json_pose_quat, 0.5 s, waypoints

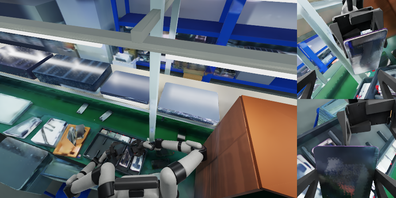R 300 70 201, -7 79 -61, 85 37 37, 75. L 319 150 198, 19 -96 21, -74 -28 -61, 88. Camera -104 -43 1264, 67 -3 -74, -4 -100 0
{"right": {"position": [0.300, 0.070, 0.201], "rotation": [0.243, -0.426, -0.790, -0.368], "gripper": 0.075}, "left": {"position": [0.319, 0.150, 0.198], "rotation": [0.267, 0.328, -0.536, 0.731], "gripper": 0.088}}

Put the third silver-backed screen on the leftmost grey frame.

{"right": {"position": [0.263, 0.016, 0.169], "rotation": [0.169, -0.506, -0.806, -0.255], "gripper": 0.063}, "left": {"position": [0.317, 0.158, 0.202], "rotation": [0.265, 0.331, -0.538, 0.728], "gripper": 0.090}}
